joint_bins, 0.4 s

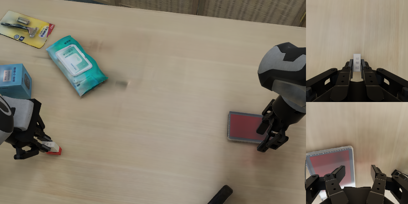R joints -6 27 -2 -122 16 125 28, 469 -273 38, -35 26 -90, -93 0 36, 50. L joints 2 1 10 -159 -43 150 92, 354 288 66, 3 -34 -94, -100 -8 0, 14. Camera 115 -35 893, 44 7 -90, 16 -99 0

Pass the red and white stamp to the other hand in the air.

128 128 128 129 128 128 128 159 134 98 130 124 164 109 95 0
